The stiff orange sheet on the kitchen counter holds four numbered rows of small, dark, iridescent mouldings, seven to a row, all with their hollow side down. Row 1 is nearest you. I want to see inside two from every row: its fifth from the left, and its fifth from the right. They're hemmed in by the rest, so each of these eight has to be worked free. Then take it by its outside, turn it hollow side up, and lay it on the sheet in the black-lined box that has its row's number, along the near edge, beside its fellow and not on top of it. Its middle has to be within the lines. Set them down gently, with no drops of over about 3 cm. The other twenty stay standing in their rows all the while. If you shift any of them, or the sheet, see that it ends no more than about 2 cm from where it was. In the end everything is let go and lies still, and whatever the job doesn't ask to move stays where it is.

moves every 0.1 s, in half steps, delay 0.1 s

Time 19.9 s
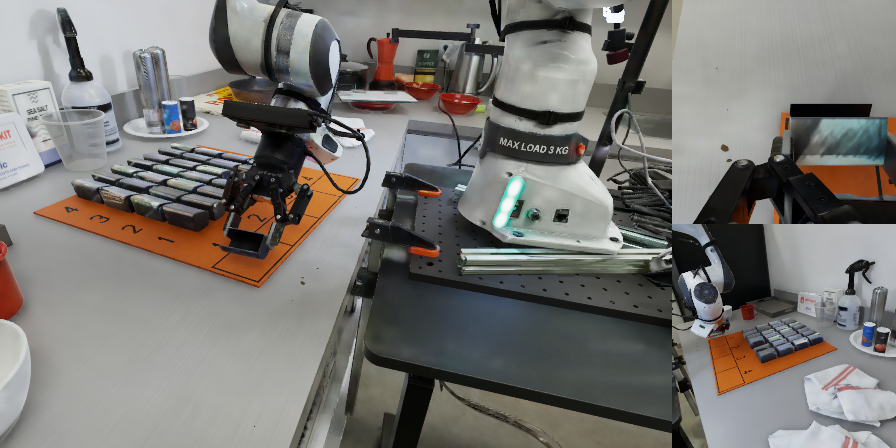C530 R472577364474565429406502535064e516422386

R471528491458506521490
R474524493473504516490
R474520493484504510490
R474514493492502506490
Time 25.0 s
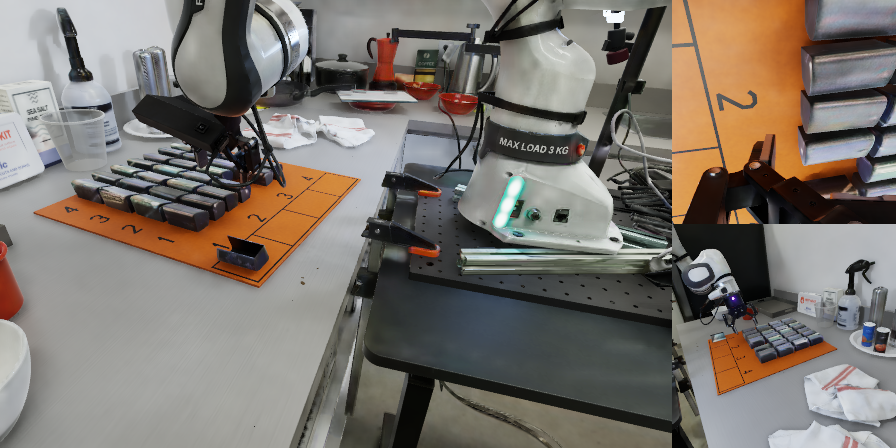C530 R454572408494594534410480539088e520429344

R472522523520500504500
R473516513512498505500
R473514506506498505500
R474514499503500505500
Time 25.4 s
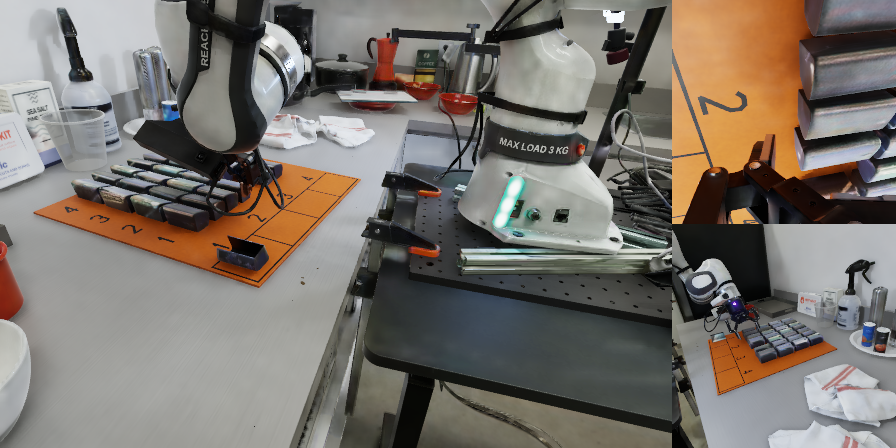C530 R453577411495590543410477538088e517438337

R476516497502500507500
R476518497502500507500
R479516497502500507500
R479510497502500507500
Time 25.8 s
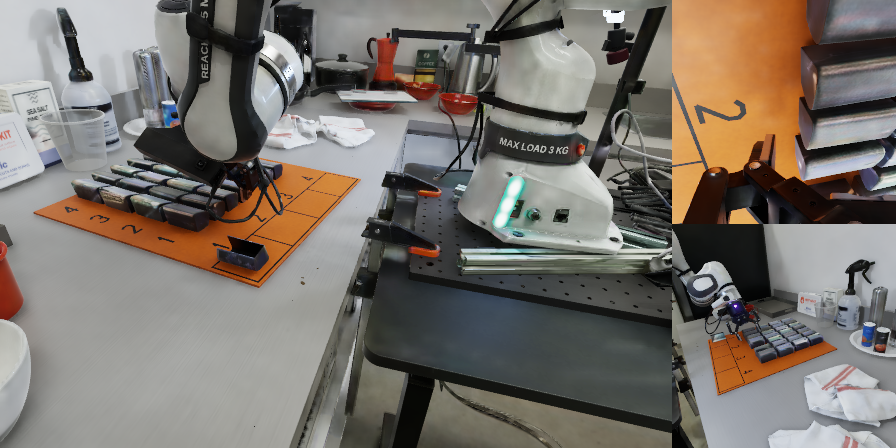C530 R453579412495590543410477538088e516439336

R479506497502500507500
R477502496500498506500
R477500496
R477500496
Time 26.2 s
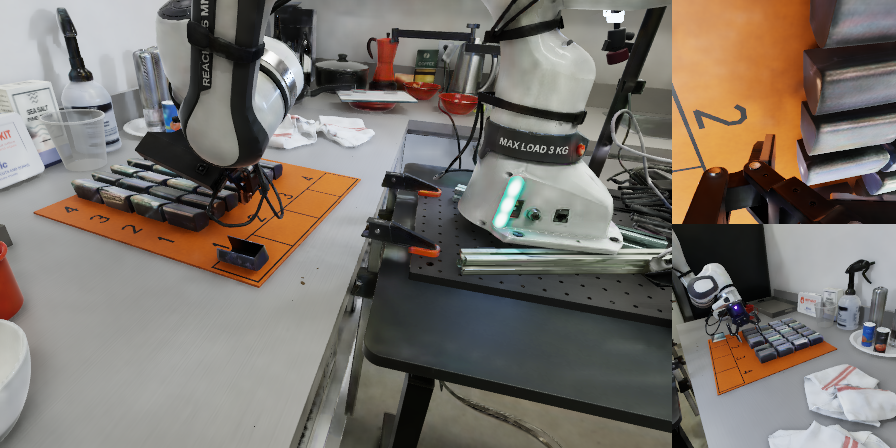C530 R453581412495590544410477538088e515440337

R479498497
R481500497
R489500498
R496500499
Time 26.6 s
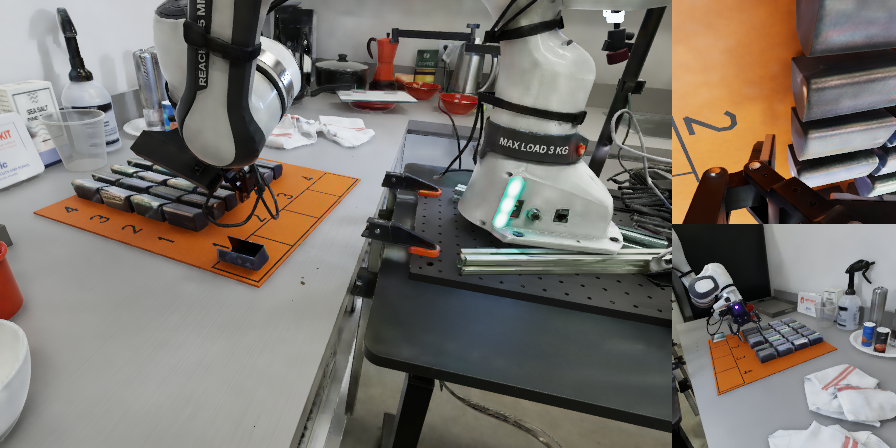C530 R451580411493590543410475537088e515441337

hold
hold
hold
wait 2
R500504497500500500486
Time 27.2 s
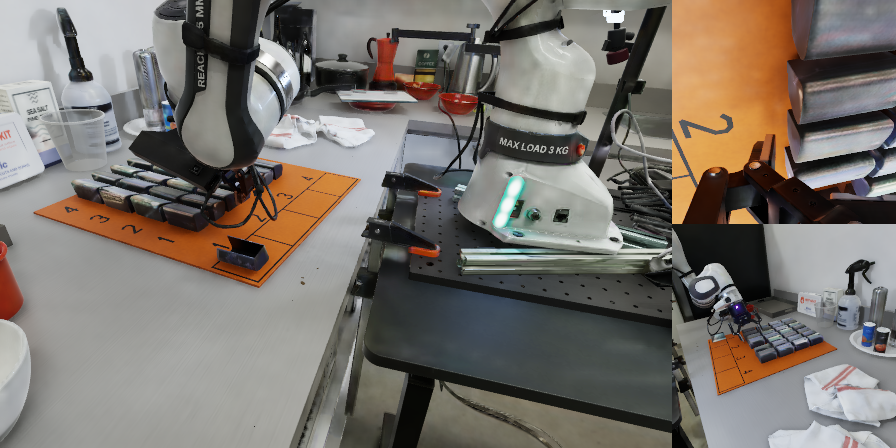C530 R450581411492590543411475537088e515441337

R498506496500500500486
R498510496500500500488
R500510497
R503510497
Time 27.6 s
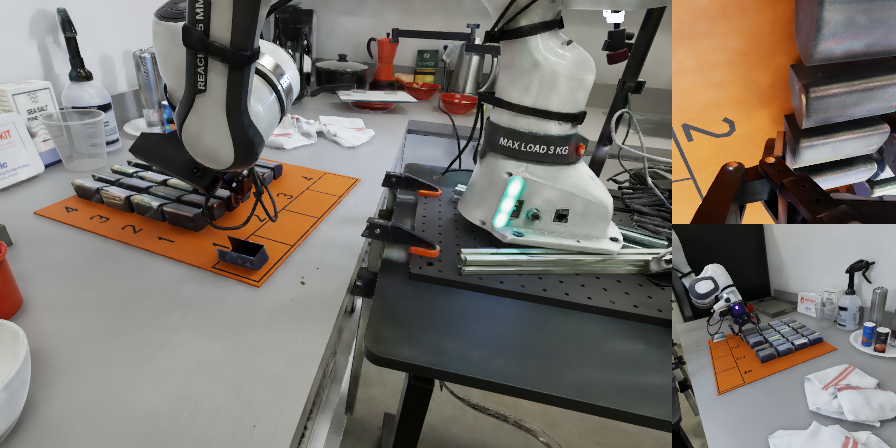C530 R450581411492590543410475537073e514441337

R507506498
R514504496
R519502493
R526500491
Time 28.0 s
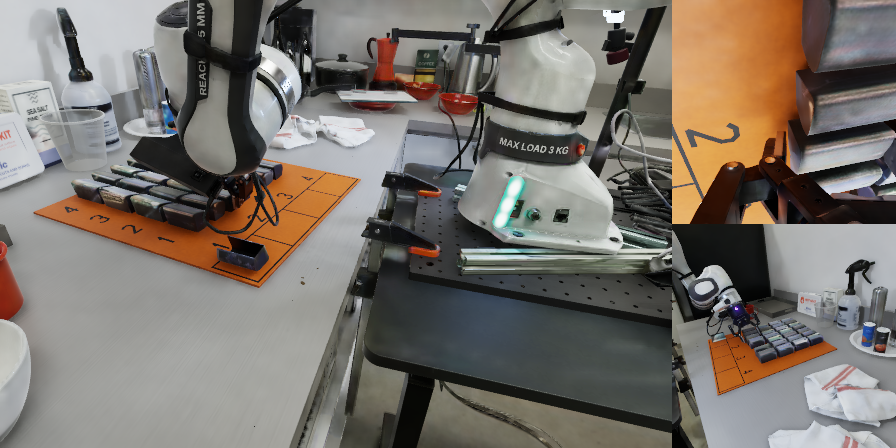C530 R451582410492590543410475536073e514442336

R530498489
R529496491
R522494490497500492500
R516494490492500482500
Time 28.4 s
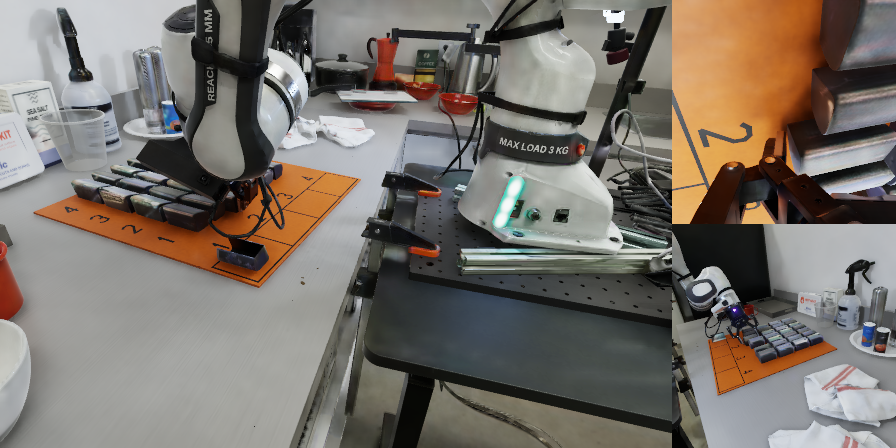C530 R453583410492589544410475536073e514442336

R512494492488500474507
R505492497486500467507
R501484498485498466505
R500480500483498464500
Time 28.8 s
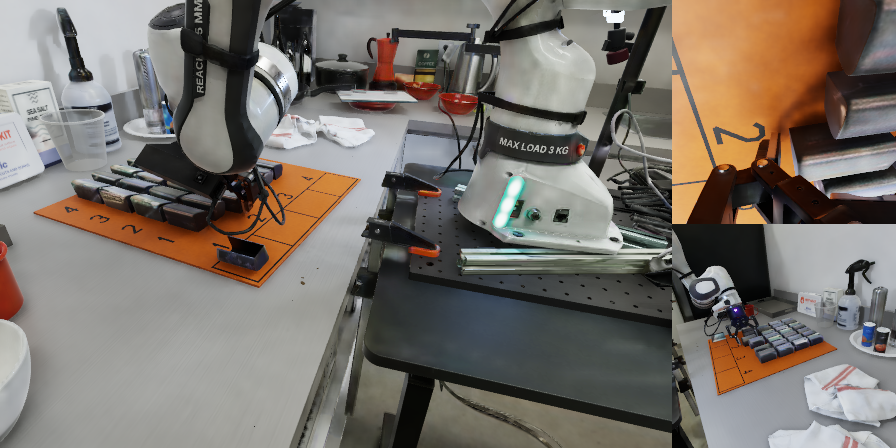C530 R455584409502591541409485539081e514442336

R500478503487496473500
R502478501490496481500
R508480499493496486471
R515484498495496488471
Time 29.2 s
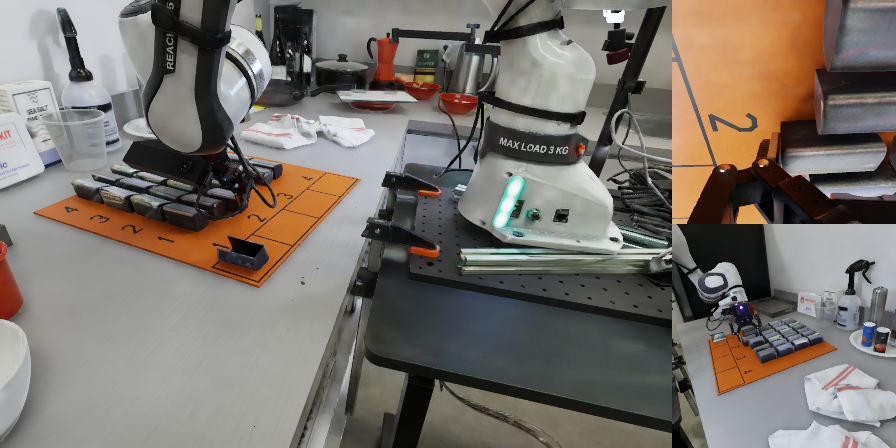C530 R453583409511593536408495539079e513441339

R517486496495496490474
R514484496497496492484
R513486498497498492487
R513486498497498492487
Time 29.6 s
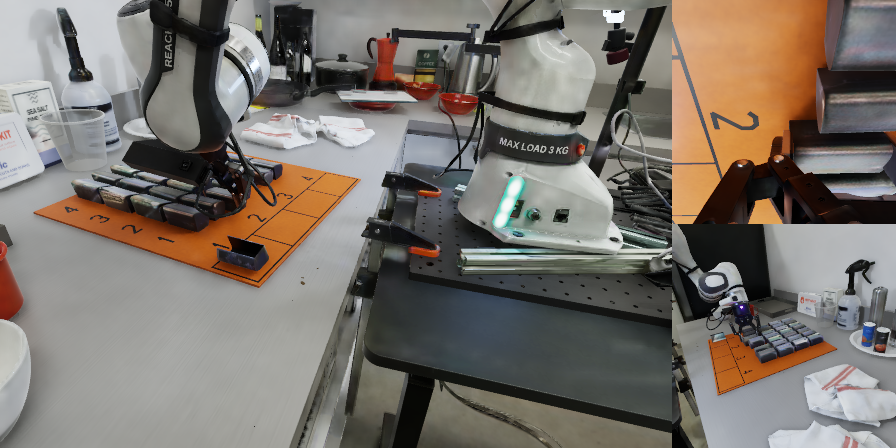C530 R453583409511593536408496539065e513441339

R513486498497498492487
R510486498495498493490
R507488498
R504492498
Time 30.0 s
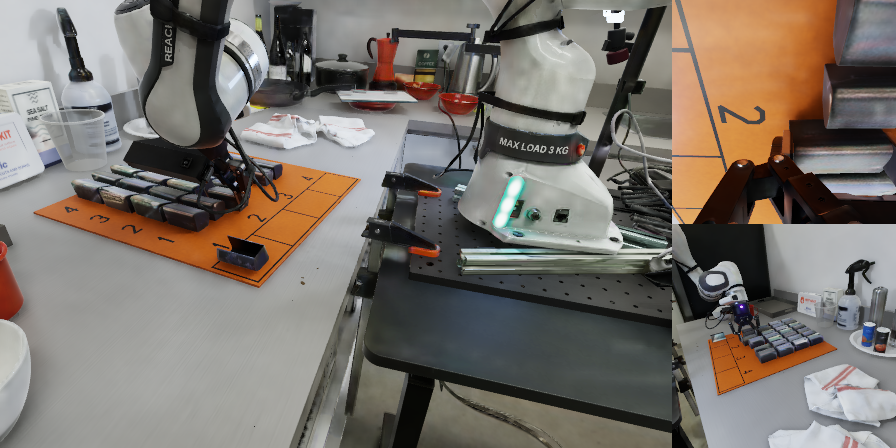C530 R454582409514593535408499538065e513440340

R504496498
R504500501
R504502501
R503502503
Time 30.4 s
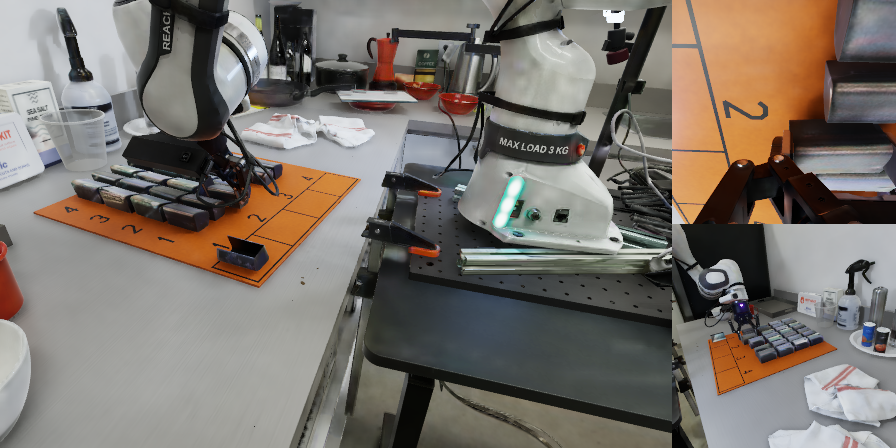C530 R455581409515593534408501538065e513438341

hold
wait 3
R495490496
R494478492
R492450488497500503490
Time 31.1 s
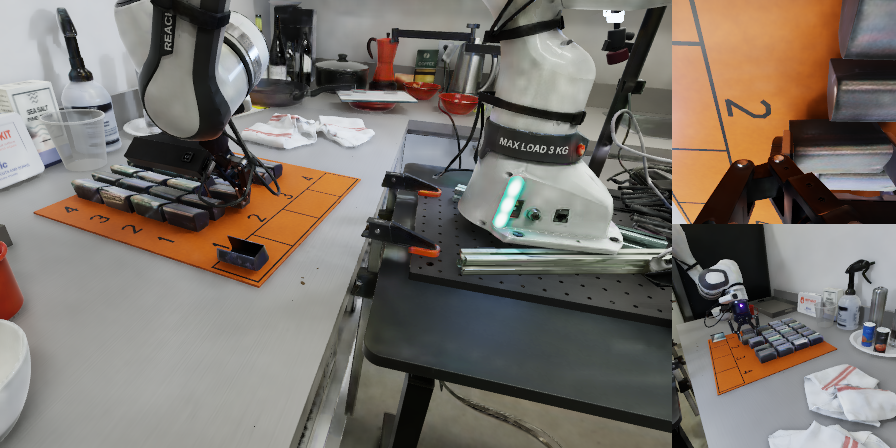C530 R455581409515593534407501538065e514438341

R494426482490500505490
R504416474477502509490
R513414466463502513490
R528434456452502516490
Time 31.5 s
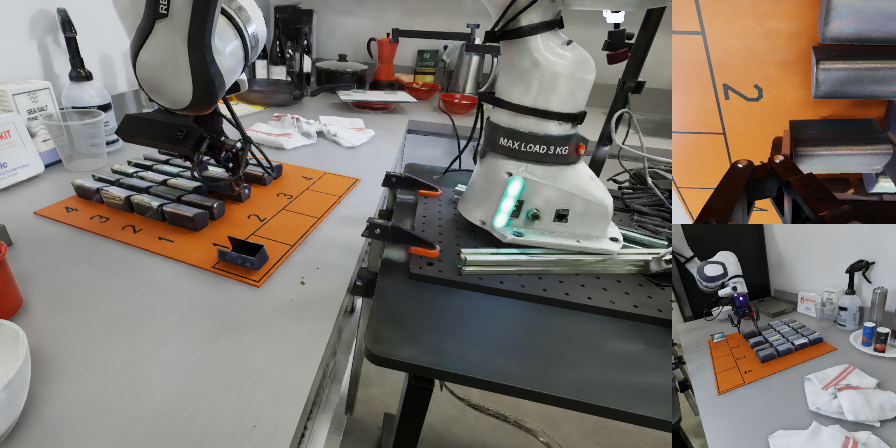C530 R453573408511594531407499537065e518432344

R537452448446502519490
R538472441443502522490
R535484438444502525490
R533488438445502527490
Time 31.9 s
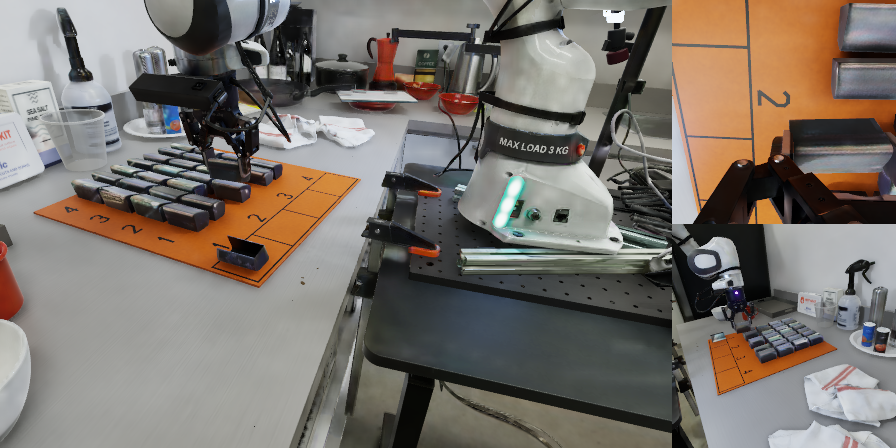C530 R458567403505600508407502537065e525419359

R530490444448502526490
R529490448451502526490
R529490451452504525490
R532492448451504523490
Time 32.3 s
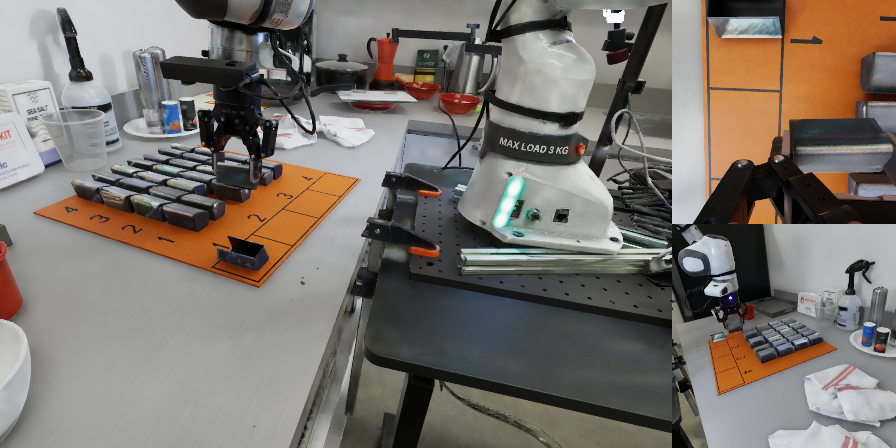C530 R463566395494598481407501537065e529412373

R532494445451504523490
R529496446452504522490
R526496449452504522490
R524500452452504519490
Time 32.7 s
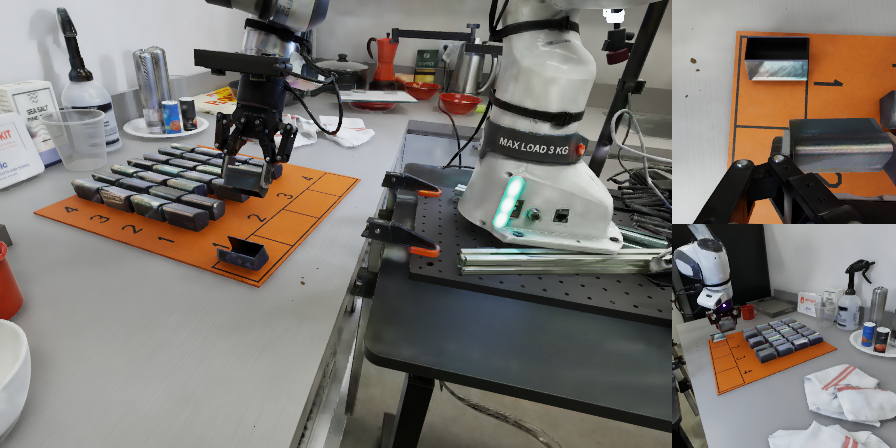C530 R468565388483589457407500536065e532411380

R521504457452504519490
R517526465452504519490
R515550473453506517490
R511574481454506516490
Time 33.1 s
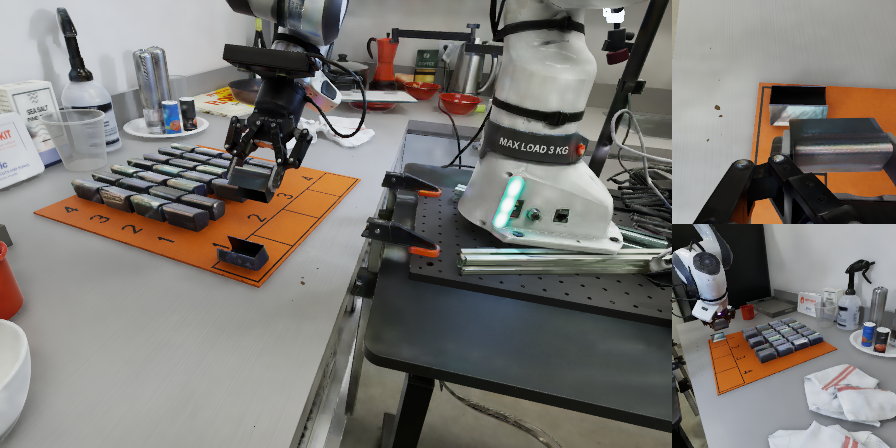C530 R471562381474571435407499536065e530412385

R508592488456504514490
R500598494465504510490
R496600499475502505490
R493590499484502500490
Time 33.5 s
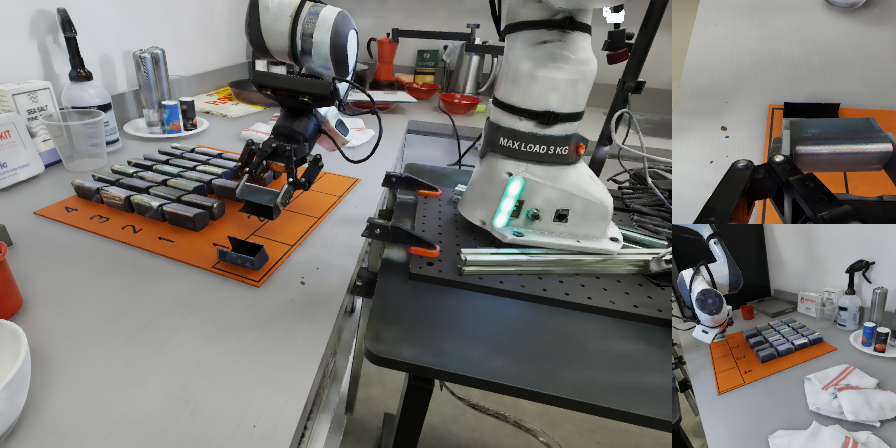C530 R474569378467552421407497537065e516422390

R490576496491502498490
R489560498
R490546499
R492538501500504494490
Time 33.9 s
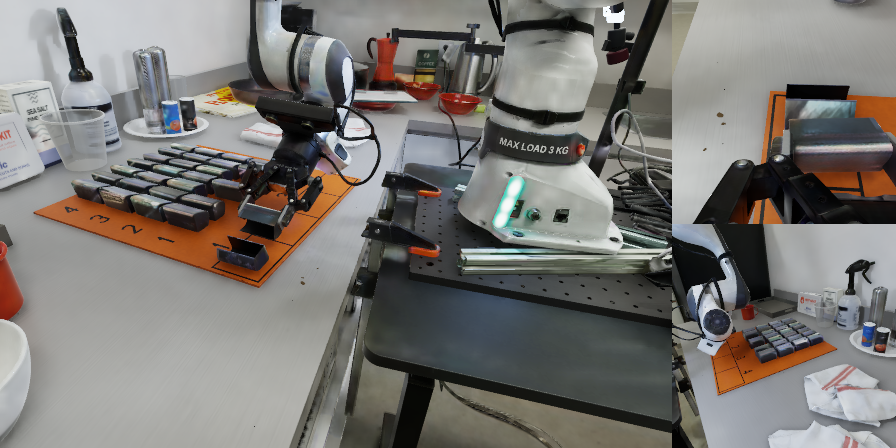C530 R474576378468548418407498536065e508431393

R493536502500504494490
R495534503500506494490
R496536502500506494490
R496536502500506494490
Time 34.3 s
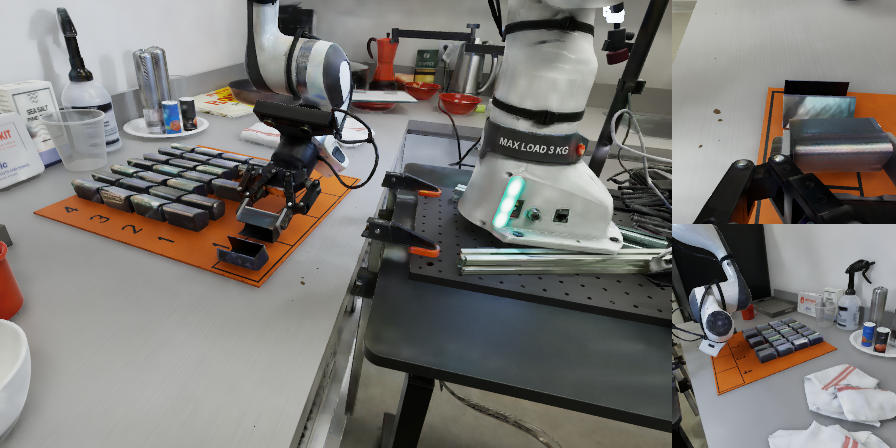C530 R473577378468548418407498535065e507432393

R496534502500506494490
R496532499500506497523
R495532496500506497523
R497528497502506494523
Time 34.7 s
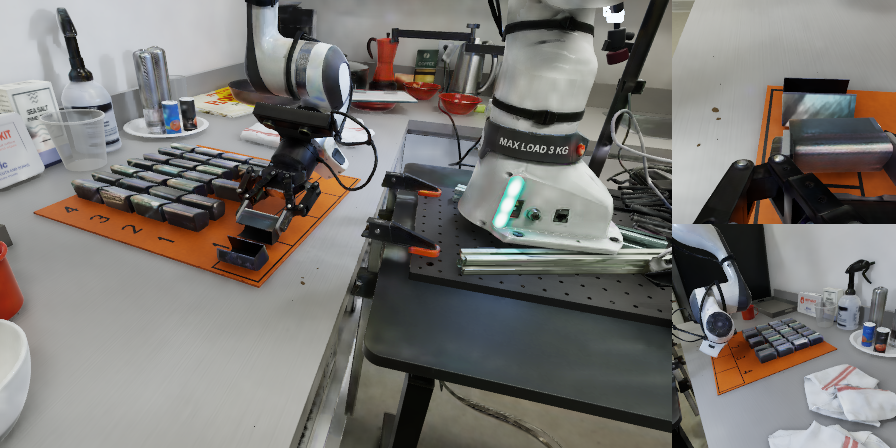C530 R473578377468548418407498536069e506433393

R498526499504504493515
R499526502519506487506
R499526502533506481500
R500522500545506476500
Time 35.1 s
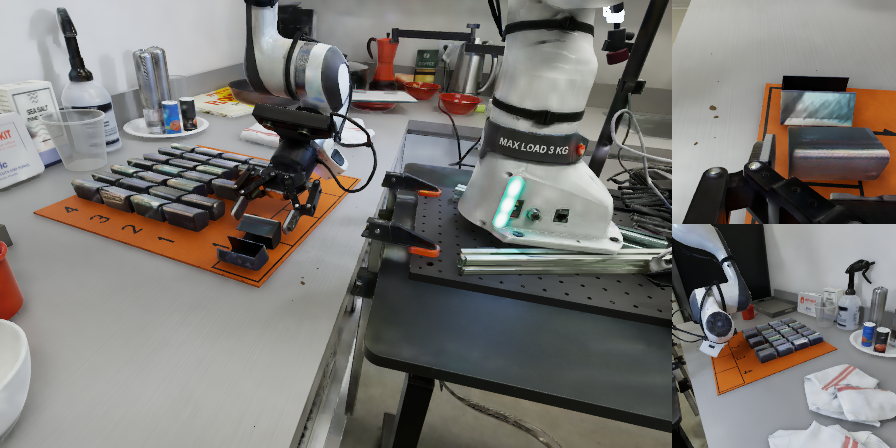C530 R473579378468551420407497536088e507432391

R502512494551506472500
R505504494552508471500
R508502499552510474500
R512500505552510474500
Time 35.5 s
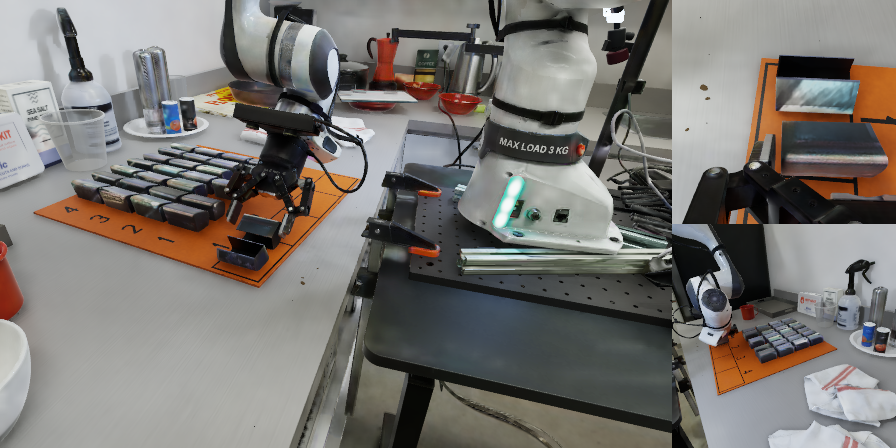C530 R471582377475571434406498534088e512426382

R515502510552512474500
R515502510551512475500
R515500510551512475500
R518502510552510476500
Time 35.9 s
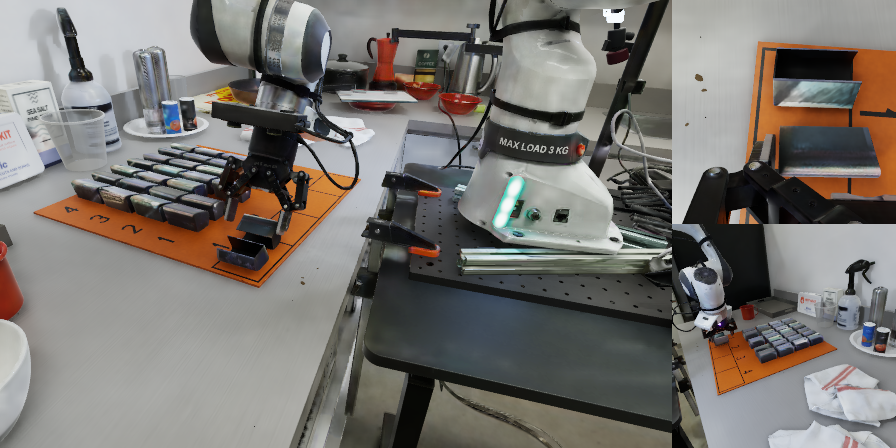C530 R471581378482587455406498534088e518420372

R518502510554508475500
R516504512554508475500
R515506510555508476500
R512506510550508480500
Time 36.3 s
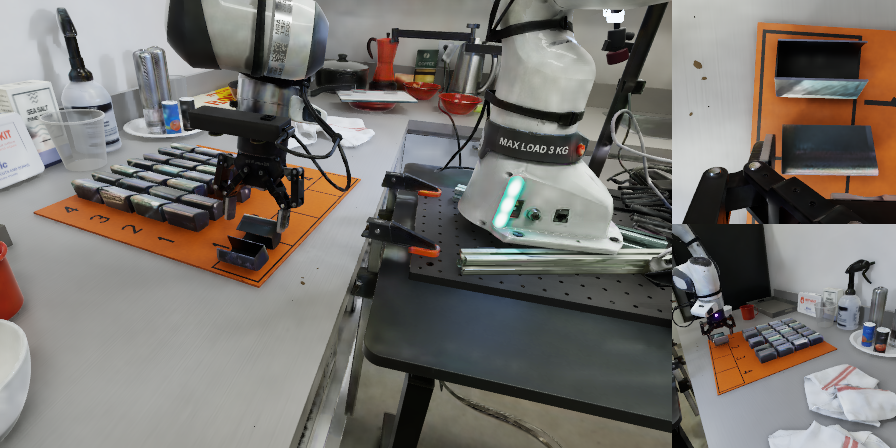C530 R472580378492597477406500534088e522418364

R512508513546508484500
R510512519533510489500
R507514525524510494500
R505514528515510498500
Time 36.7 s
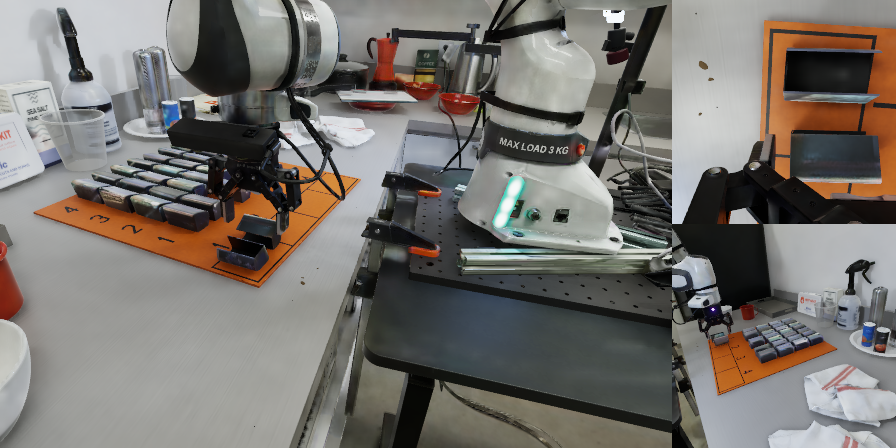C530 R473579376500600494406502534088e525419356

R503512530511508499500
R502510525510508501500
R501508520508506499500
R501508514508504499500
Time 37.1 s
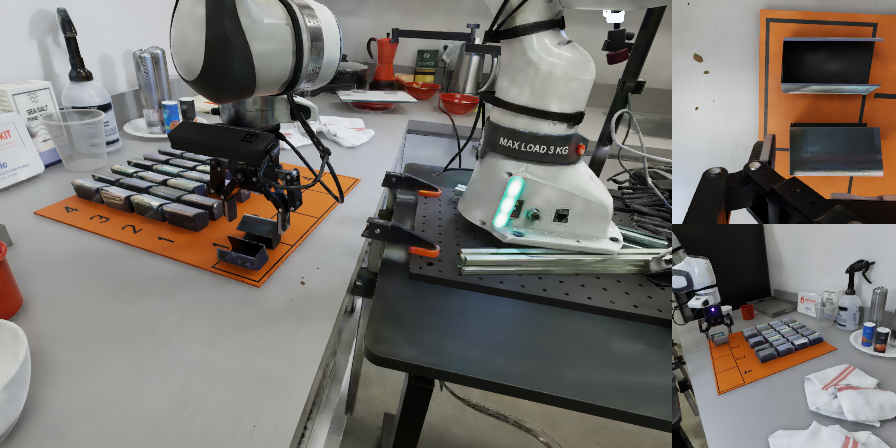C530 R473580378500600497407501536088e525420354

R501506508506502500500
R500504503
hold
hold
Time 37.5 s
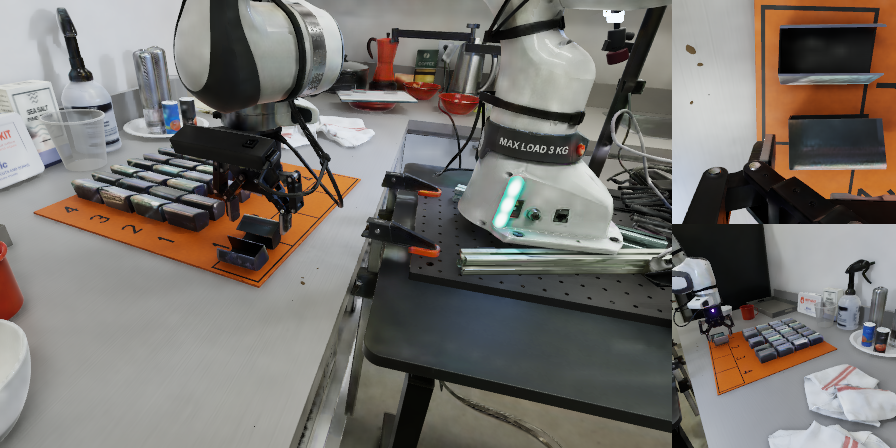C530 R474581380500600500407500538088e525421353

R497498497
R496498499
R497498497
R497498497
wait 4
R505500504497494500500
R508500507497488500500
R508500507497490500482
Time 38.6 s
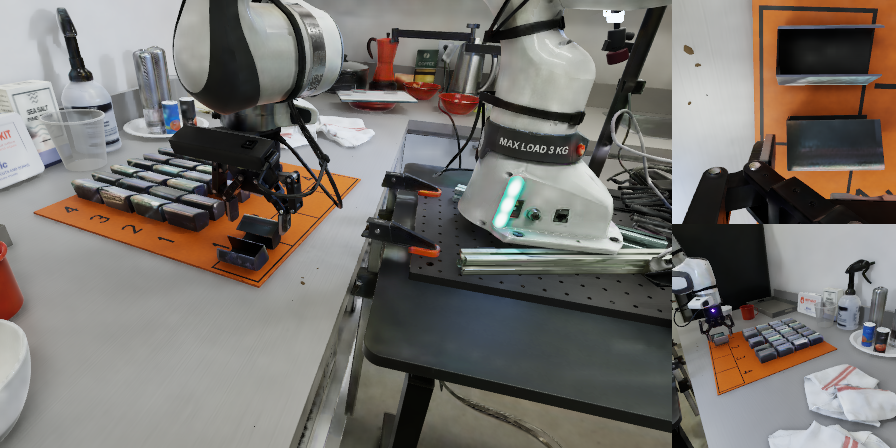C530 R473581380500600501407500537088e525421352

R508502507497492500482
R507500501497496500467
R507500498497496500476
R507496495497496500485
